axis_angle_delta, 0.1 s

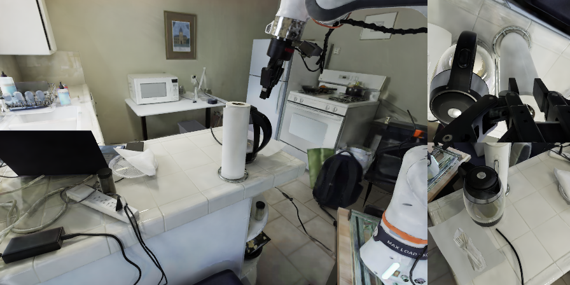R 469 -4 328, 19 1 -98, 8 100 3, 25. Camera 275 674 468, 45 -79 -42, -86 -50 3

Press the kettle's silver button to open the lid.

position: 4.0 -4.3 1.8; rotation: 0.00 0.56 -0.83 8.6; gripper: 1.5
